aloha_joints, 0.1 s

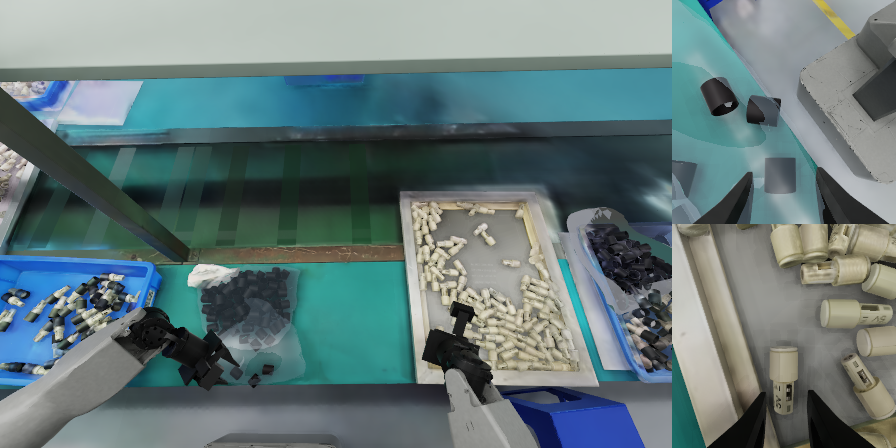R joints 15 -52 1 103 -92 -48 -47, 470 -498 41, 37 -13 -92, -33 -94 0, 25. L joints 27 35 -55 -96 -8 6 78, 407 -2 39, -37 -53 -77, -82 57 0, 39. Camera 398 -261 806, 45 1 -89, -1 -100 -2
[0.465, 0.610, -0.956, -1.674, -0.137, 0.113, 1.362, 0.43, 0.255, -0.903, 0.020, 1.802, -1.608, -0.834, -0.823, 0.28]

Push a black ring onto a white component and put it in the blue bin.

[0.465, 0.604, -0.959, -1.663, -0.141, 0.107, 1.356, 0.42, 0.285, -0.972, 0.080, 1.816, -1.601, -0.711, -0.777, 0.27]
